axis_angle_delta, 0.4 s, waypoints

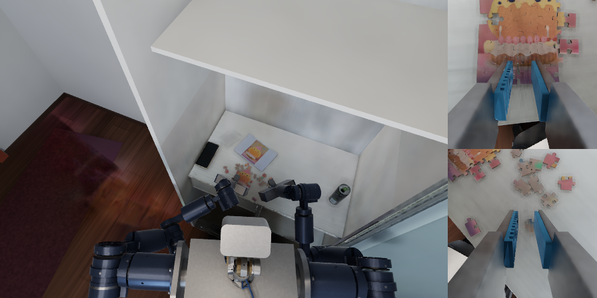R 447 -151 63, 41 21 -89, 46 -89 1, 15. L 479 6 26, 40 -23 -88, -44 -90 4, 17. Camera -83 37 1326, 51 3 -86, 5 -100 -1

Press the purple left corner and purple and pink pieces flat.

right position: -0.1 0.2 0.1; rotation: 0.26 -0.07 0.96 0.5; gripper: 1.5
left position: 0.0 0.0 0.0; rotation: 0.03 -1.00 -0.09 0.5; gripper: 5.6
